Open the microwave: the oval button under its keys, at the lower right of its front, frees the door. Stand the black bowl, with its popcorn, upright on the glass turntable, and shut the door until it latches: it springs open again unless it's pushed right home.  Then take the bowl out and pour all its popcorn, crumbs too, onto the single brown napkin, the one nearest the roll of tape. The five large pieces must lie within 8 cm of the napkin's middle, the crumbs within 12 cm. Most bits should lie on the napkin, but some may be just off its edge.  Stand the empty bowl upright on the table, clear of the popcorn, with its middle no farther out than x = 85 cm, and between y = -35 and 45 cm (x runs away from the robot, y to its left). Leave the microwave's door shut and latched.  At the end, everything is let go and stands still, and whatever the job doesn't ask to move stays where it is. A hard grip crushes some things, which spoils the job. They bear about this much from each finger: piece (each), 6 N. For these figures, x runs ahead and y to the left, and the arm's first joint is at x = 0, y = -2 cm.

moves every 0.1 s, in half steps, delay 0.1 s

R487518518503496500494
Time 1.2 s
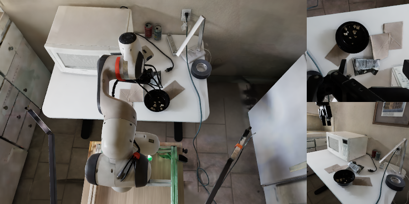C563 R486747407509599508402508517088e475689283

R474538536506492502494
R451572569510484503483
R432598592513478506487
R417618608516472506478
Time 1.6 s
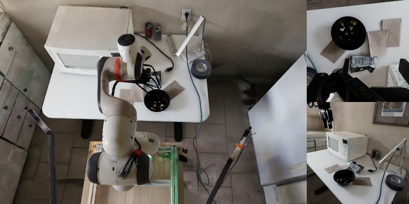C563 R482752413508599512401507513074e476688285

R414626616516470506487
R414628618516470506475
R413626620515470507484
R413626623515468507474
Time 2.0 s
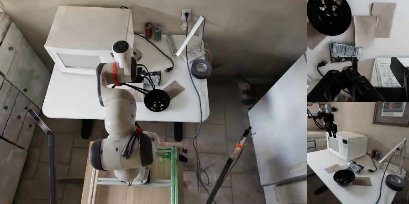C563 R470770429504598522400504499053e478682298

R411626624515468507481
R413628626515468507477
R412628627516470509487
R412624630516470509476
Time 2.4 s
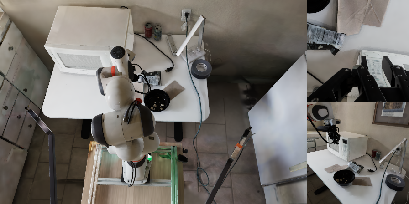C563 R457789445497595530401502484026e478677321

R412622633516470506485
R426602616513474506482
R439584598512480505489
R461550570507488504500
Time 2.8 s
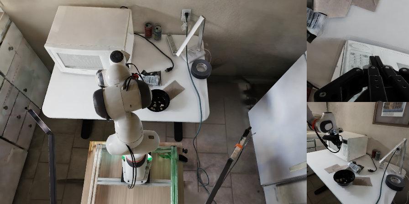C563 R446806460489593536404500471002e475679346

R476520546506492502500
R488500529504496501500
R491490519504496501500
R494488513
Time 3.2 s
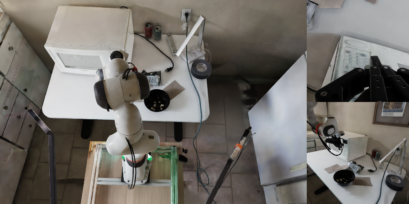C563 R442812466487592537405500468000e473683356

R495492512
R496494507
R499496504
hold
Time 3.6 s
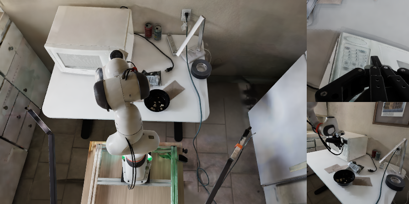C563 R442810467487592538406500467000e473683356

hold
hold
R503526508504502501500
R505550512507504501500
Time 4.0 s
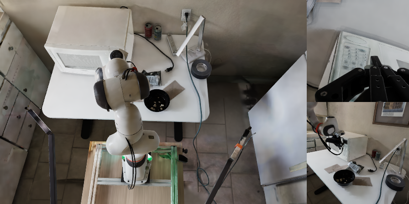C563 R442810467486591538406500466000e473683357

R507590519510508503500
R509620523515510505500
R511640528516512506500
R509648532516512506500
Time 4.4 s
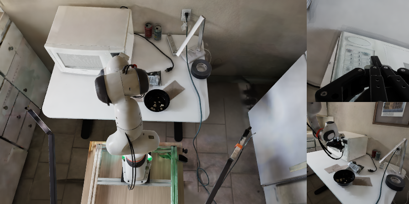C563 R442820470486588545405501468000e472688366

R505634534513512506500
R502616541513512506500
R498580546509510505500
R496550547507506504500
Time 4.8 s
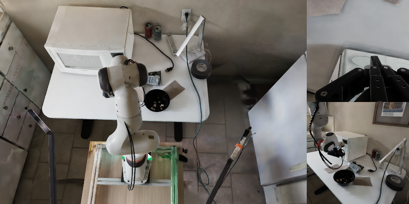C563 R444840473486585552404501473000e470701383

R495524549503504503500
R495510546
R497504537
R498508527
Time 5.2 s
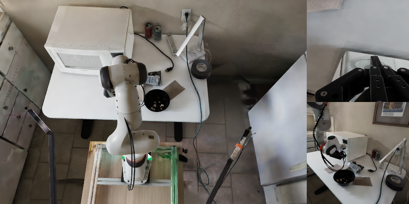C563 R444844480486583554403501474000e470707389

R500512518
R500512518
R500512518
R502512523
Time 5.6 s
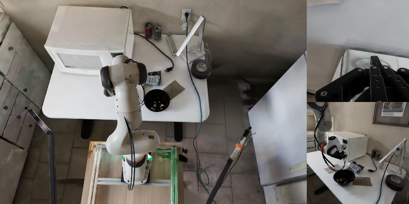C563 R444845482486583555403501474000e469709390

R500510521
R501508520
R500506518
R501504517
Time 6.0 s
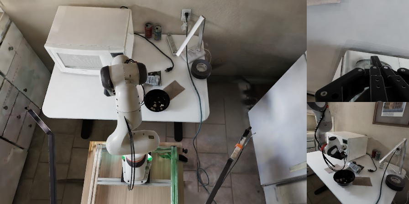C563 R444846482486583554403501475000e469710391

R500502516
R500502516
R501500514
R500498513
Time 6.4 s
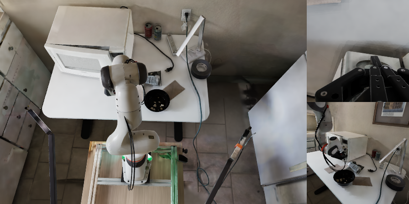C563 R444847483486584553403500474000e470710391

R500496513
R498494511
R498494511
R499494510
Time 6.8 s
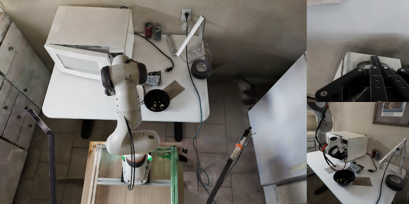C563 R444847483486584553403500474000e470710391

R499494510
R499492510
R499492510
R499492510
R503478490
R509466471
R510436448500500500500
